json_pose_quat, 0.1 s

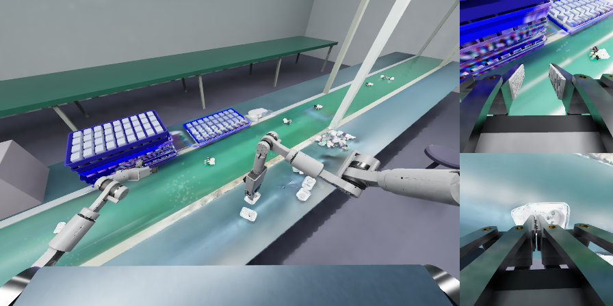R 451 -101 121, -1 4 -100, 75 -66 -3, 1. L 608 433 153, 75 -2 -66, 0 -100 3, 40. Base. Camera 56 0 815, 71 0 -70, 0 -100 -1
{"right": {"position": [0.451, -0.101, 0.121], "rotation": [0.020, -0.912, -0.410, -0.003], "gripper": 0.001}, "left": {"position": [0.608, 0.433, 0.153], "rotation": [0.012, 0.911, 0.006, 0.413], "gripper": 0.040}, "base": [0.000, 0.000, 0.000]}

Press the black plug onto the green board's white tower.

{"right": {"gripper": 0.000}, "left": {"position": [0.607, 0.434, 0.152], "gripper": 0.042}, "base": [0.005, -0.003, -0.010]}
